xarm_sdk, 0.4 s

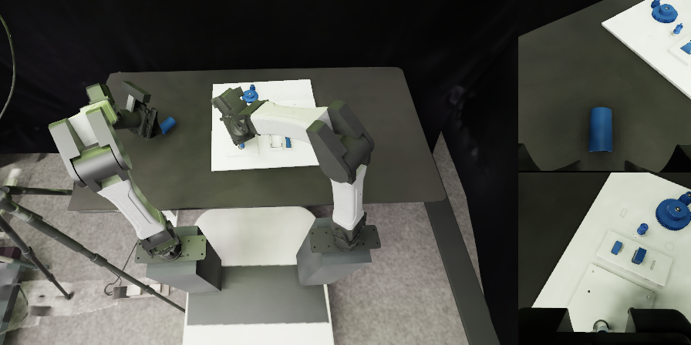R 330 37 60, 54 20 -82, 42 -91 5, 13. L 398 329 54, 57 -47 -68, -63 -77 1, 48. Camera -192 2 830, 46 -2 -89, -6 -100 -1
right.set_servo_cartesian([329.9, 36.9, 59.6, 176.2, -34.8, 26.8])
right.set_gripper_position(152)
left.set_servo_cartesian([397.8, 329.4, 54.0, 179.5, -47.2, -38.9])
left.set_gripper_position(556)

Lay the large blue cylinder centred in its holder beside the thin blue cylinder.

right.set_servo_cartesian([329.3, 37.7, 57.4, 176.3, -34.9, 26.9])
right.set_gripper_position(0)
left.set_servo_cartesian([415.1, 318.6, 45.6, 179.3, -47.0, -38.7])
left.set_gripper_position(548)
